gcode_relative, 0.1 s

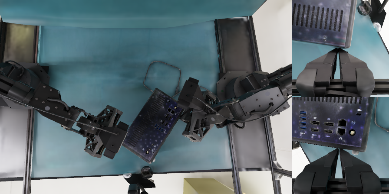R -135 -167 212, -4 42 -91, 88 -42 -23, 0. L -202 43 181, -23 -50 -83, -92 40 1, 0. Camera -179 -17 815, 18 -4 -98, 2 -100 4

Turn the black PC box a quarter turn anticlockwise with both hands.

T1 G91 G1 X2.7 Y0.6 Z0.5 A-0.1 B-0.3 C1.7 S0.0
T2 G91 G1 X-2.4 Y-1.9 Z0.0 A0.0 B0.1 C1.1 S0.0
